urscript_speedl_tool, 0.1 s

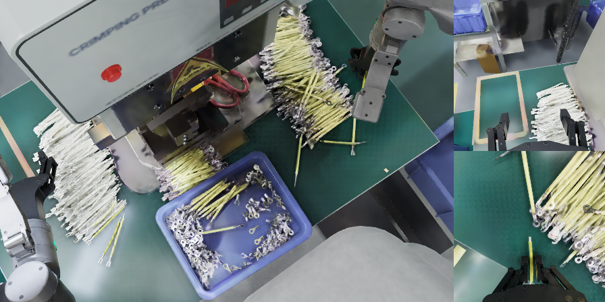R 255 1060 391, -1 100 -3, -97 -1 25, 10. L -319 923 187, -35 55 76, 90 -2 43, 72. Camera 1070, 0 97 23, 100 0 0

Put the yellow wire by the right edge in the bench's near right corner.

speedl(in_tool([-0.001, 0.001, 0.009, 0.00, 0.00, 0.00]), a=5) # right
rq_move(255) # right
speedl(in_tool([0.000, 0.000, 0.000, 0.00, 0.00, 0.00]), a=5) # left
rq_move(0) # left
